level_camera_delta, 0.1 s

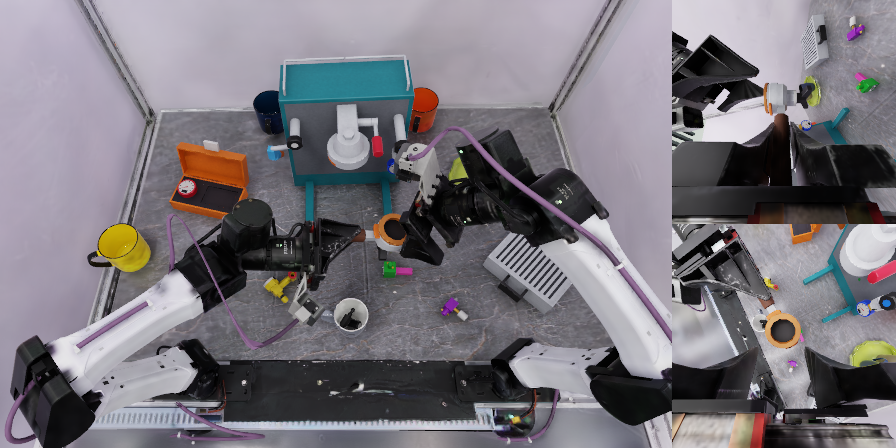R 110 642 346, -69 68 25, 41 8 91, 75. L 10 670 352, 97 25 6, -25 97 4, 22. Camera 952, -2 87 49, 100 2 0

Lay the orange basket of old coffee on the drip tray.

R497494502502498502501 L500500500500500500478
